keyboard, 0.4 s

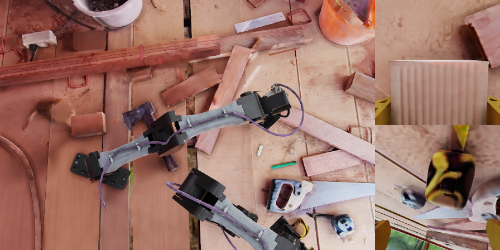R 333 997 -133, 54 83 14, -61 27 74, 86. L 261 1053 279, 34 90 28, 67 -2 -74, 68. Camera 1097, 0 98 21, 100 0 0

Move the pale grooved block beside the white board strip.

R> x1 L> w1 x41
